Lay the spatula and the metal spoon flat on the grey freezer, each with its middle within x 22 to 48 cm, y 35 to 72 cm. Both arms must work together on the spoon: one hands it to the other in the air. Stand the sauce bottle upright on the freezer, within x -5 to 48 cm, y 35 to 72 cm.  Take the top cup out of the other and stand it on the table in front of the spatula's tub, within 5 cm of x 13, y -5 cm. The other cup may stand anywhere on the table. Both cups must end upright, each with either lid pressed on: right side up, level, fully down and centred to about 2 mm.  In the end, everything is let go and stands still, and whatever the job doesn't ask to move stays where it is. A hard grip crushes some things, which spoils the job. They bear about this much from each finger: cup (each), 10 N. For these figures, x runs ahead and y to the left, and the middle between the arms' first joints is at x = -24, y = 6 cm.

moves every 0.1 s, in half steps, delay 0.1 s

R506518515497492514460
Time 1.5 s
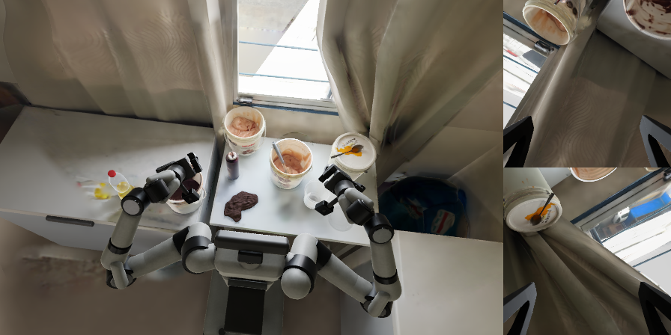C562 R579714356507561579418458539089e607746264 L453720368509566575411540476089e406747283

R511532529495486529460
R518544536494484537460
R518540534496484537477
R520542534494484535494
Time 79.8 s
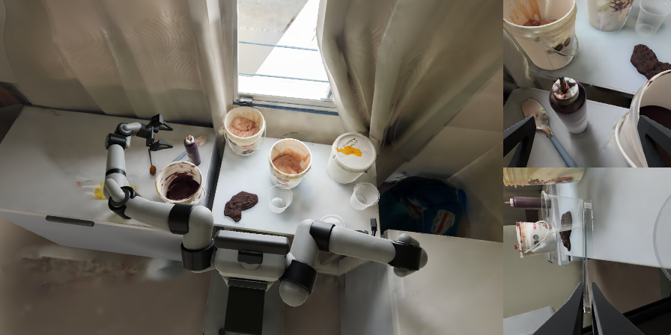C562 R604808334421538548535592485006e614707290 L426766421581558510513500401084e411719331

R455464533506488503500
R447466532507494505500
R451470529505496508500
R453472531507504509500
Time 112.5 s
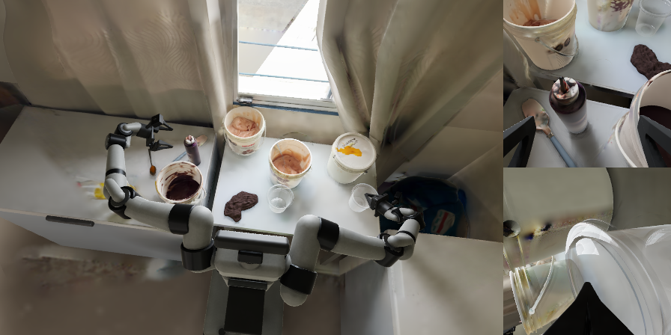C562 R640808377460551576520586453008e615729298 L426766421581558510513500401085e411719331

R539422472503502494540
R545416453506502495532
R549410447508502497518
R549410445506502497508
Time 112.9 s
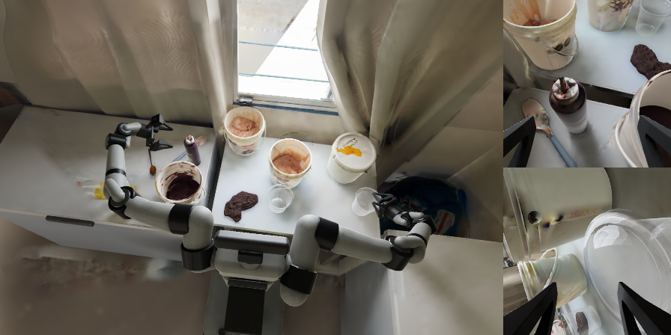C562 R647797367462551577522586453058e616720294 L426766421581558510513500401085e411719331

R529440469
R514462499
R500474516508500501500
R500474518508500501500
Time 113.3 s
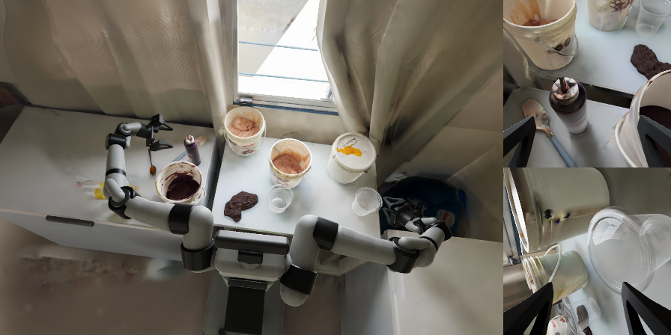C562 R651792361463553576523585452059e615714292 L426766421581558510513500401085e411719331

R502476516508500499500
R504476516506500499500
R503478514
R505482510
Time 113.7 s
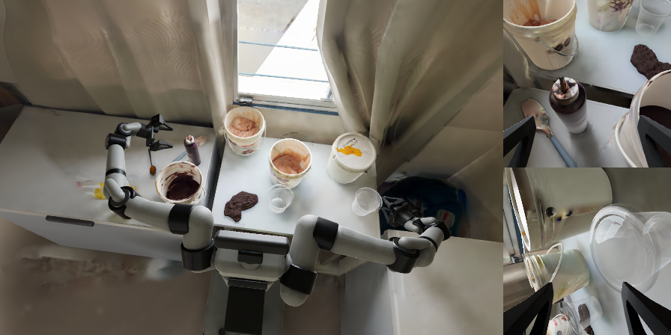C562 R650792362462552576522585453059e615714292 L426766421581558510513500401085e411719331

R505486508
R504492504
R502496504
hold
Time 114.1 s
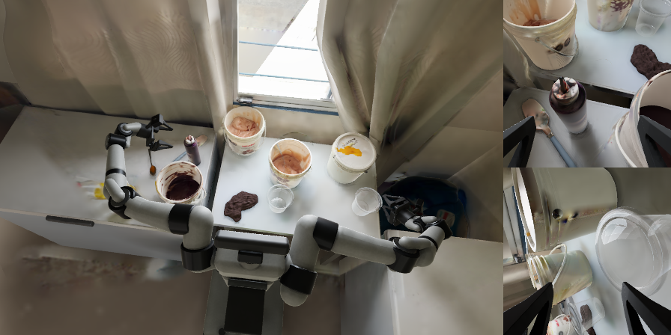C562 R650790363462551577522586454059e615714292 L426766421581558510513500401085e411719331

hold
hold
hold
hold
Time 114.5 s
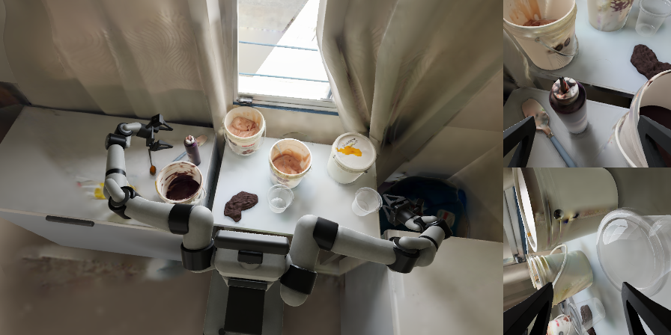C562 R650790363462551577522586454059e615714292 L426766421581558510513500401085e411719331

hold
hold
hold
hold
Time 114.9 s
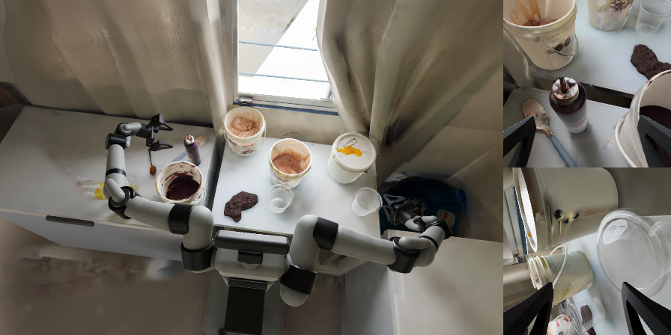C562 R651790363462551577522586454059e615714292 L426766421581558510513500401085e411719331

hold
hold
hold
hold
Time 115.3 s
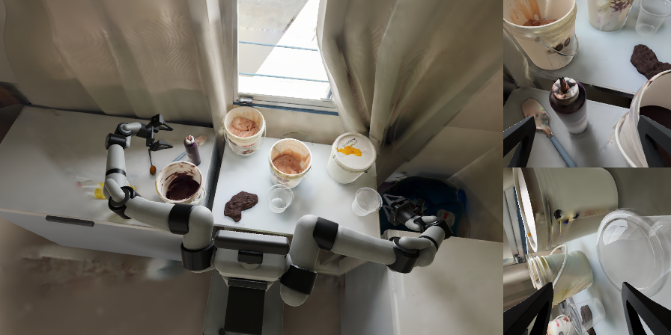C562 R651790363462551577522586454059e615714292 L426766421581558510513500401085e411719331

done
